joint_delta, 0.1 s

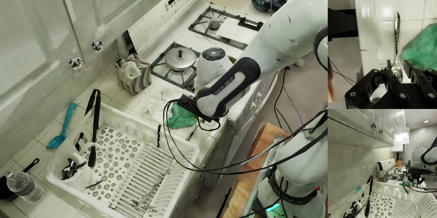R joints -33 0 15 -159 -2 159 78, 367 -115 60, 0 0 -100, 100 -5 0, 28. Camera 181 467 929, 31 -50 -81, -85 -52 0

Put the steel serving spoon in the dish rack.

R497507504507498500502499
